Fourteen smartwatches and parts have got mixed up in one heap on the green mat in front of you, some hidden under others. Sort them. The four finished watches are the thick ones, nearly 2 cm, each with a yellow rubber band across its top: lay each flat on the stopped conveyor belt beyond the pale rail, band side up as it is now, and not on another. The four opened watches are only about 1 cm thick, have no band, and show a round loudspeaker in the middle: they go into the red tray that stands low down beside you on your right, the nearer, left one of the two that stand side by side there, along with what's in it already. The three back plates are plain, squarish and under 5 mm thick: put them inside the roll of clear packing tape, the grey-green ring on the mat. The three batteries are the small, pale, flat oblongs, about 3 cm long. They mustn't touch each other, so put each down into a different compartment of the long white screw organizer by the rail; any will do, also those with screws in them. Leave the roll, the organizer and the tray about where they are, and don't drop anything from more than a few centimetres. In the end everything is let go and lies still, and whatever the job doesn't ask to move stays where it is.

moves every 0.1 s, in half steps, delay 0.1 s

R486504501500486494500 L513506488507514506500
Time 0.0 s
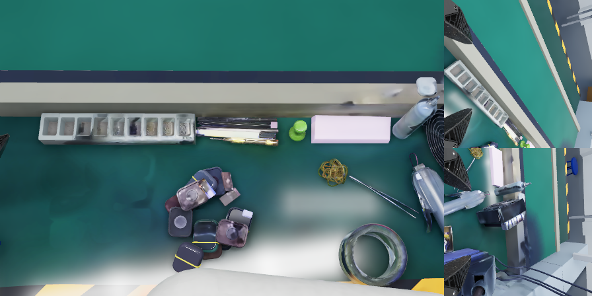C573 R612665272507560580600501490093e559654165 L419664317554560560573502432093e413645201

R468510502499470486500 L528512478512528514500
R452522498496456480494 L541524462516542519495
R441526498497444475494 L550528452521554526495e464450454
R438532497494442474492e561450432 L550534448521554526492e451440459
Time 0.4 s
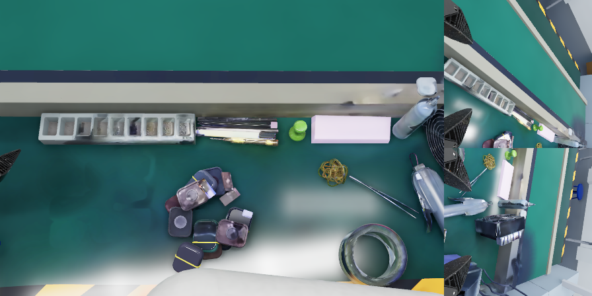C573 R604666273494559580598487517091e562651158 L426665312560559553553520418091e412642197

R438532497494442474494e575448444 L551534445520556529494
R436530497495440472493 L553532449520556529494
R436530497496442474495 L554528451522558528500e452462504
R439530498496442474494 L552528453522558528494e446460511
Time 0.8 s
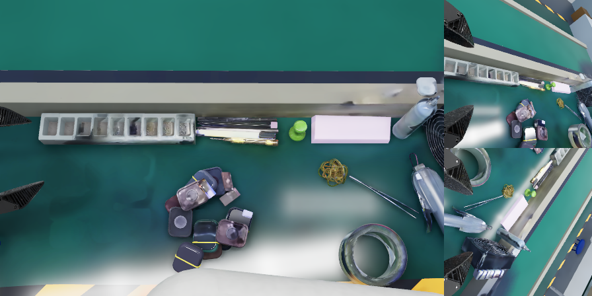C573 R591671274473564572577469556083e575642150 L438671302566565538509543410084e405633193

R439528498495440472500 L551530450520558529495
R440526500495440472494 L554526451522558528493
R439524503498440473495 L554526452524556527495
R439524505498440473493 L557522454523558525494
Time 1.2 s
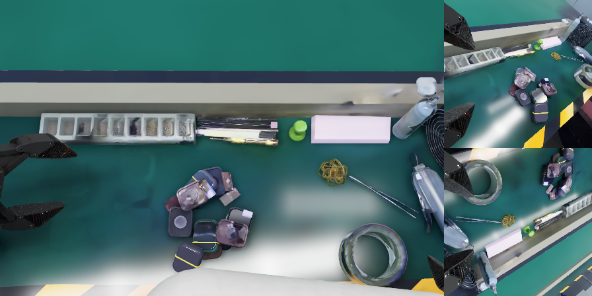C573 R577676274459573555537458583077e591636154 L448676292563574522462554425077e397628196

R441524502497440471495 L557520454523558525500
R439520505497440471493 L556520456526558526494
R439520505498440473495 L559520455526558526495
R440520507500440472493 L560518457526560526494
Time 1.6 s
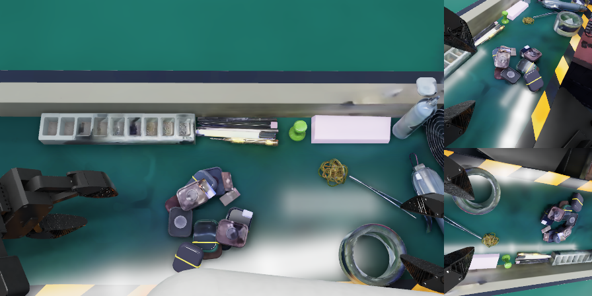C573 R565681274455583534489457590070e605632167 L458682283553584511426553459071e393629203

R440520507500440472495 L559516455523560525495e479506556
R439518509500440472494 L559518455523560525494
R438516512500440472495 L561518452526560526495
R437516510500440472494 L562518450525560525494
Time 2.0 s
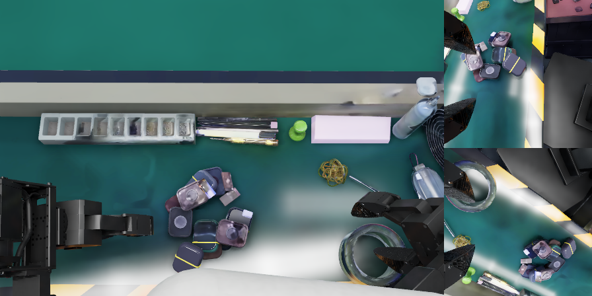C573 R553685274463592514443466575063e608635187 L469687274538592507408538503065e390631214

R437516510500440474495e488502617 L562516450523560525495
R448512510498452479495e496486598 L549516461518548519495
R466510507499464481500 L540516471513538512500
R480506504501480491500 L526528485507520508500
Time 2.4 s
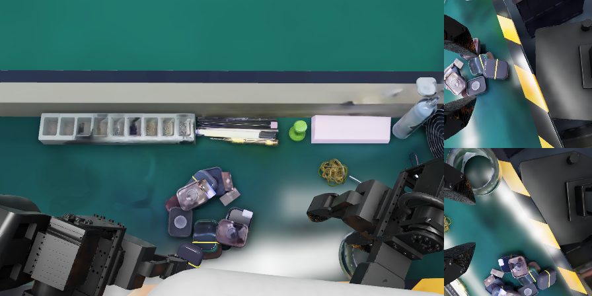C573 R542688275477597501415479548057e606636207 L479691266525596511411519542060e391636228

R493502503e516478519 L523538493501506502500e512514514
Re519476510 L513524495e505504507
R506500500 L501508497
hold
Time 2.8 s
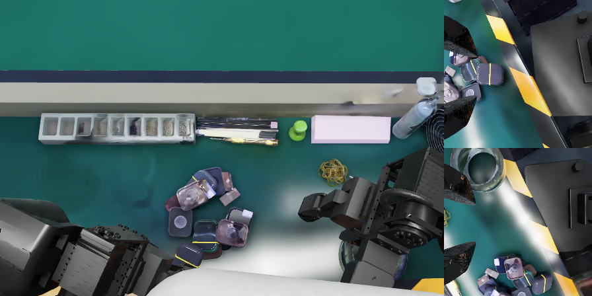C573 R540689276479598501412481543057e606634212 L482696265524596511413516547059e393639232

hold
hold
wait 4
L503508492516496498500
L507516484533492496500
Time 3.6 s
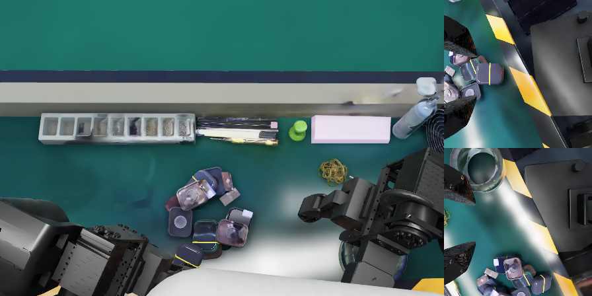C573 R540689276479598500412481543057e607634212 L482697266524596515413514547059e393638230

L515522468523494493500
L516534474517494493500
L519550493507496497500
L523560497
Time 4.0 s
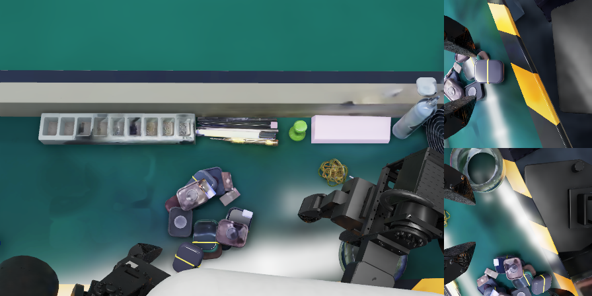C573 R540689276479598500412481543057e607634212 L484703265525591533411508545059e394636212

L515548516
L511532511
L509518505
L508512503
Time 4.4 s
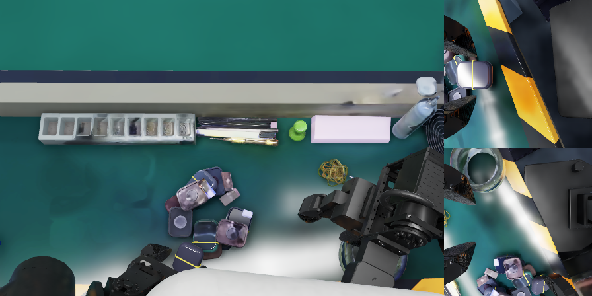C573 R540689276479598500412481543057e607634212 L486712266525591533411508545059e397639213

L504502500499500498486
L502496499499500498486
L499496498500498500475
L500496500500498500481
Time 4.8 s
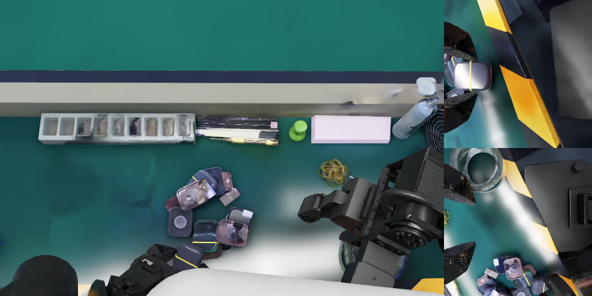C573 R540689276479598500412481543057e607634212 L487713267526591533411509545046e398639213

L502498499500500500487e496498506
L504498499499500498487
L502488499499500498487
L499478498
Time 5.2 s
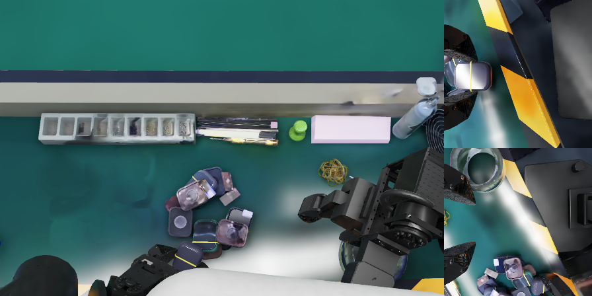C573 R540689276479598500412481543057e607634212 L487712267526591533411509545044e397639214

L500452506
L501434513
L503430525
L504438526
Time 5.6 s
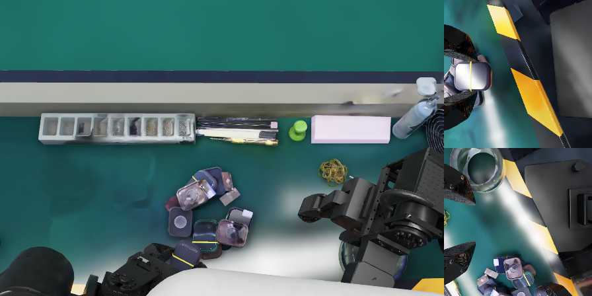C573 R540689276479598500412481543057e607634212 L487703267526592531411509545044e397640215

L503464518
L503486512
L501496502
hold
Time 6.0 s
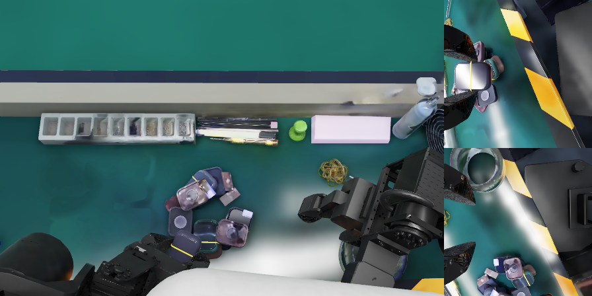C573 R540689276479598500412481543057e607634212 L487697270526591532411509545044e399642217

hold
L501494530496490501490
L502492559490480502490
L503488604487466501490
Re519474510 L501486627483458500490
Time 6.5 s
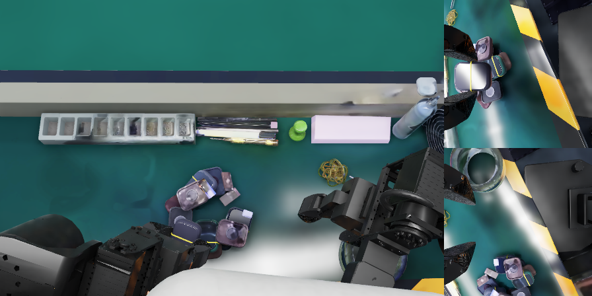C573 R540689276479598500412481543057e607633213 L487695277522593529407511535044e403646224

Re524468512 L504484634483458500490
R504500500 L503484632484458502490e533506627
L504486630481458501490e526492630
L498490630483460505490
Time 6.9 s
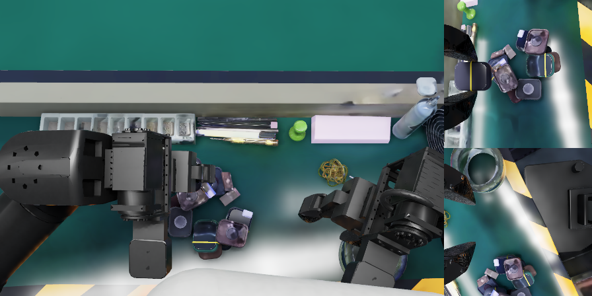C573 R540689276480598500411481543056e609631214 L488693299515596522401514507044e412652243

Re519472510 L500490629482458503490
Re520470512 L503492626481458501490e525458617
R504500499 L495496629483458505490e534452611
L495498629481460506490
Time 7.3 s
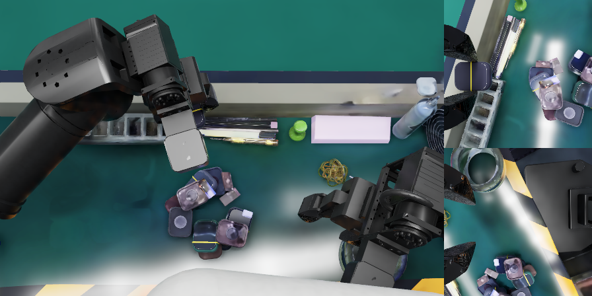C573 R540689276480598500411481542056e610628215 L488691328507599510405510471044e421646269

R465508499501496497500 L501498627480458504490
R432518501502490495500 L505496625481458501490
R390524499503480492505e443522572 L503508598483466500490e553434578
R375532500504478488505e425520588 L502520575487472501490e540438562
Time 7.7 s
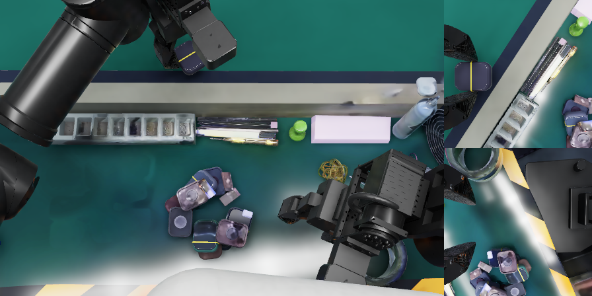C573 R531691276482598501409483538057e605631220 L488691353505600497417503444044e434637286

R377534500506476487507 L491536542493486505490
R390538499504478488505 L496544517
R435544498501488493500 L499540503
R476548499e486490523 L497528499
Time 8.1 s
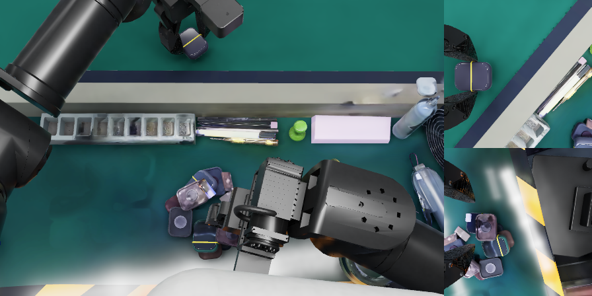C573 R507698276490599502403490524063e589636234 L488698361505600493423500437044e439630293

R502534499e506484515 L500512500
R507512501 L497504499e493492505
R505504502 Le493492505
R503502501 L493500503
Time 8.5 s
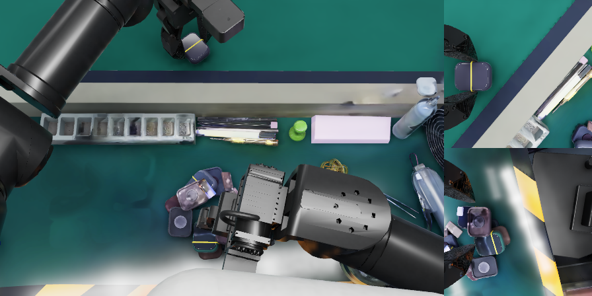C573 R505703276490600502403490523063e587635237 L488701360505600493423500437044e439630293

hold
R503502501
hold
hold
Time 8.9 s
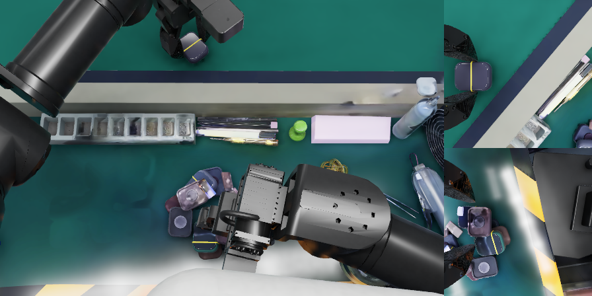C573 R505703276490600502403490523063e587635237 L488700361505600493422499437044e439629294

hold
hold
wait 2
R499516498501500504500 L500500500500500500514
R499530498502498506500 L500500500500500500513
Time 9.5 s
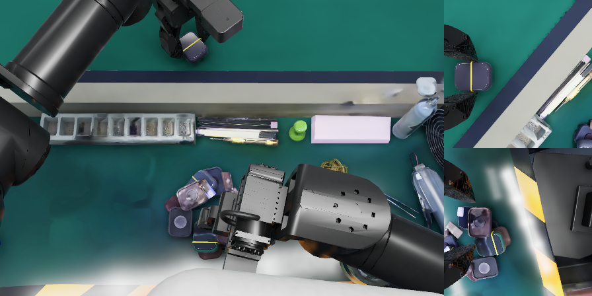C573 R505703277490599502403489523063e587635237 L488700361505600493423499437045e439629294

R503532497 L500498500500500500511
R499524498 L500498500500500500505
R497518499 L500476500
R495512498 L501452497e480484508
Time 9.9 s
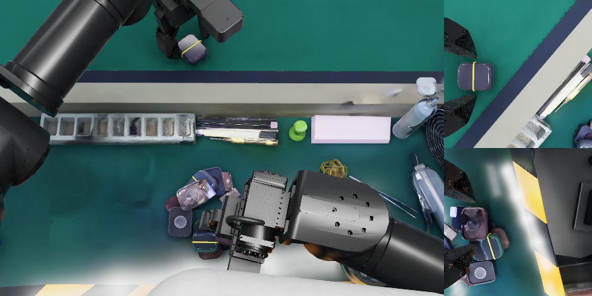C573 R506709277488599503403488523063e588635236 L488700361504600493423499437056e438629294

R497502499500500500487e503492507 L503440481504506499500e457488500
R497496499500498500487e506490509 L495442461504514500500
R500494500500498500473 L498472415505530496500
R500498500500500500479 L496494383508542493500
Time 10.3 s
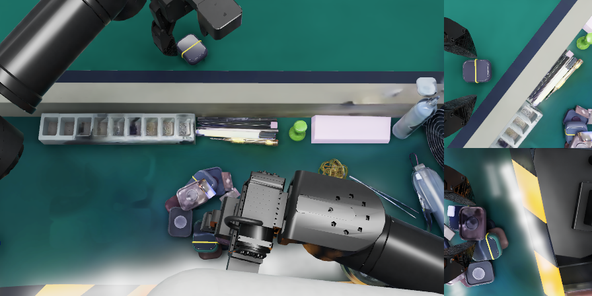C573 R505710276488599502403488523051e588635237 L488689354506600494418501442056e428628292

R500498500500500500486 L471504369510550492500e377494446
R500498500500500500490 L452502375509550490500e365464448
R500490500500500500490 L410500394509548496500
R498484501500500500490 L396498406509548494500
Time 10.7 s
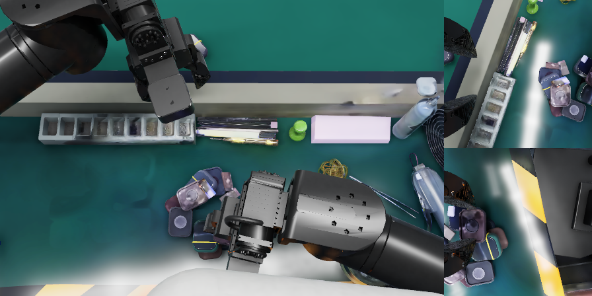C573 R505709276488599502403488523045e588635237 L484688333512599498405510469056e408627283

R498470501 L391494427509542494500
R498458501 L395494436507536497500
R499454503e512478514 L421496452506526500500
R500456504e513474516 L442498467505518502500
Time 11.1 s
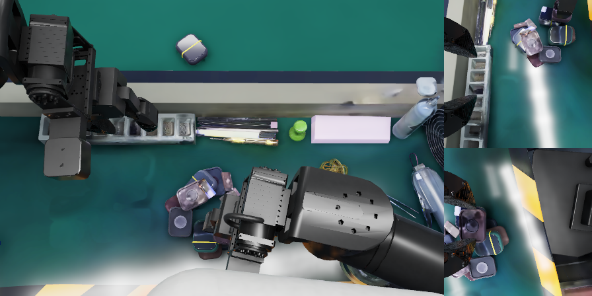C573 R505703276488599502403488523045e589633238 L463687315518598500402518503056e385607272

R501474504 L473500481501510502500
R501492502 L486502493
hold
hold
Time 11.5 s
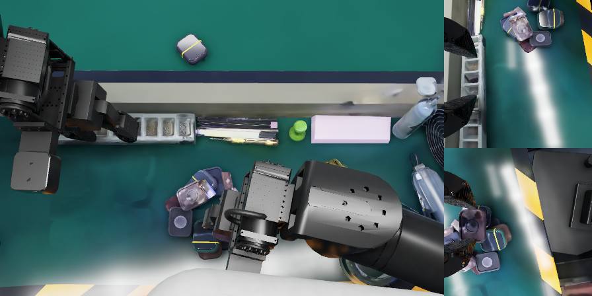C573 R505698276488599502403488523045e591630239 L457687312517599500402516509056e381598270

hold
R528498484500504500490
R557498471499508498490
R590498455499514496490
R606494447498518494490
R614494441498518494490
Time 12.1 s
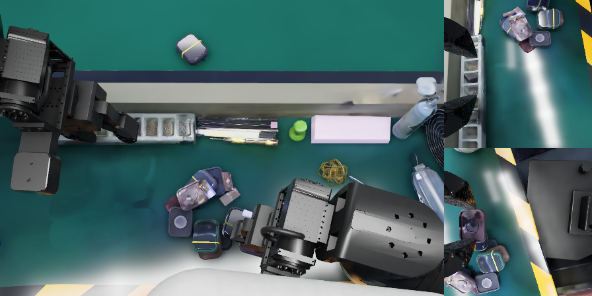C573 R519698270490600502405490530045e601628230 L457687312517599500402517509056e381598270

R613492442498518494490e581454412
R613492442498518494490e574444406
R613492442498518494490
R614498440498518494490
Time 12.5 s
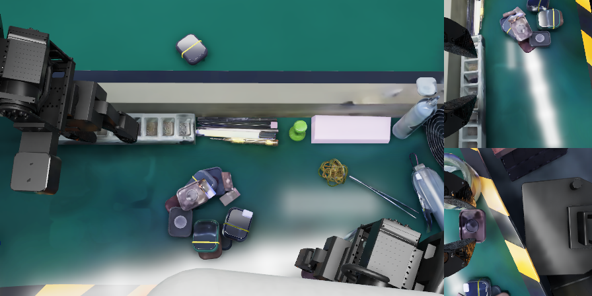C573 R543696258495600501410495543045e617619211 L458687312517599500402517509056e381598270

R614502440498518494490
R611516438498520494490
R608528437497522493490
R603548433499522492490
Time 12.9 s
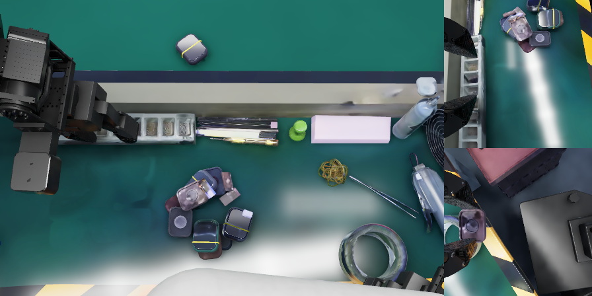C573 R566698246498600501417498556045e625605190 L458687312517599500402517509056e381598270

R594562434503524490490
R587578433503524490490
R577588433503522490490
R572596432501524491490
